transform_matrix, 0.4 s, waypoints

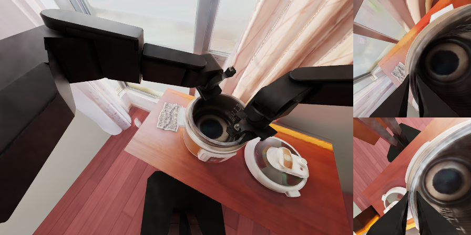R 349 -185 241, -28 13 -95, 88 44 -20, 16. L 550 -86 250, 29 -16 -95, -89 -42 -20, 14. Base. Camera 218 24 624, 50 3 -86, 2 -100 -2
right matrix: -0.387 0.878 -0.282 0.349 0.890 0.436 0.134 -0.185 0.241 -0.199 -0.950 0.241; gripper: 0.016
left matrix: 0.365 -0.886 0.287 0.550 -0.895 -0.419 -0.155 -0.086 0.258 -0.200 -0.945 0.250; gripper: 0.014
base: 0.000 0.000 0.000

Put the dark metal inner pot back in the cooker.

right matrix: -0.379 0.880 -0.287 0.355 0.891 0.430 0.142 -0.184 0.249 -0.202 -0.947 0.235; gripper: 0.000
left matrix: 0.377 -0.881 0.286 0.552 -0.894 -0.427 -0.137 -0.081 0.242 -0.204 -0.949 0.234; gripper: 0.000
